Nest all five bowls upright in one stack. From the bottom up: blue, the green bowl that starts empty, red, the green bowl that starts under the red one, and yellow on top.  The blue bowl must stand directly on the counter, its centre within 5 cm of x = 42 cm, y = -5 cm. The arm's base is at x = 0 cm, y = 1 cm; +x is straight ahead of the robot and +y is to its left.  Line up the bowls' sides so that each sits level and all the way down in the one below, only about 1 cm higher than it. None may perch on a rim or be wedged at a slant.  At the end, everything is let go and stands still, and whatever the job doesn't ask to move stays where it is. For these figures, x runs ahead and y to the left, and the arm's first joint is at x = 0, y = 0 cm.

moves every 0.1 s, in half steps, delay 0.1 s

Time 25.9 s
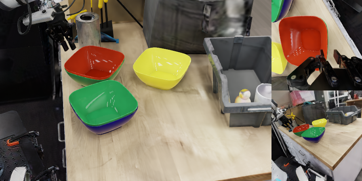C537 R437682556534593485415537537032e383562466

R493498502
R494500500
hold
hold
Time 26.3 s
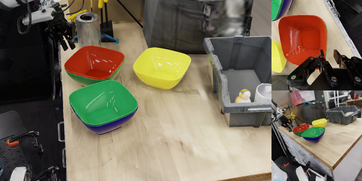C537 R436681557534593485414537536032e383562466

hold
R503512492
R509526486
R512534485
R515538486
R519536490
R520532492
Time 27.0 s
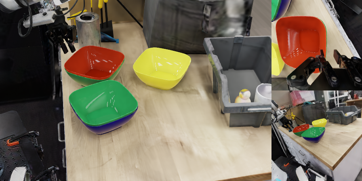C537 R436685556532593484414536536032e385563467

R517522493
R513514494
R510508495
R510506495
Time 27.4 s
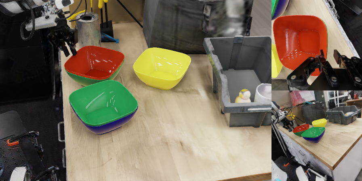C537 R437687555531594484413535536032e386563468

R510506495
R510506495
R508506494
R504504495
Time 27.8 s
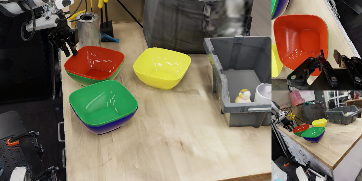C537 R438688555533593485414536536032e386563468

hold
hold
hold
hold
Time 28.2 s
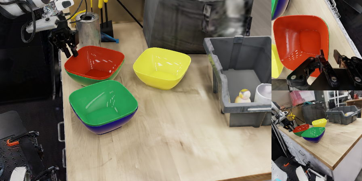C537 R438688555533593485414536537032e386563468

hold
R500498500500498500469
R500498500500498500469
R500498500500498500472
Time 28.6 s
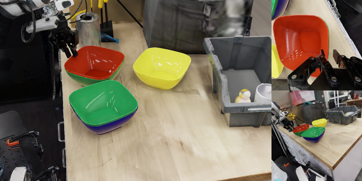C537 R438688555533593485414536536020e386563468

R501498498500498500481
R501498498500498500490
hold
R501478498
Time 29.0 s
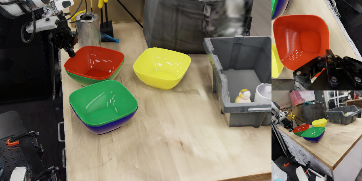C537 R438688555533593486414536536003e385563467

R501456496
R504412489500504500498
R505376480499510502498
R515348450497524501498
R525334428497536503498
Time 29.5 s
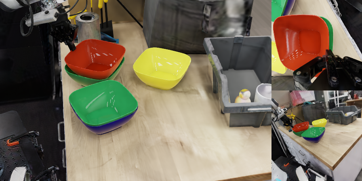C537 R441675553534593485416537540003e380561462

R540362391499548504498
R550396363500556506498
R555454343499558508498
R557496333499560508498
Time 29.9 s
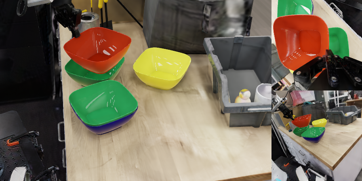C537 R452657532530592476432538562003e371559452

R546534345499556508498
R537554360500550506498
R519556397502538505498
R513550428503528503498
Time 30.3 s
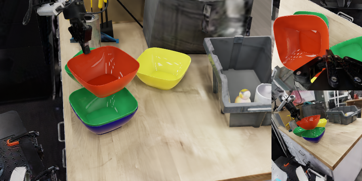C537 R460663511521593469446538575003e369559448

R503530463504516501498
R498512487502510501498
R496500501503506499498
R495496507
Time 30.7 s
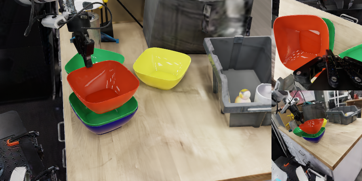C537 R461667506519593468450537579003e370559448

R495496507
R496496505
R496496505
R494498504
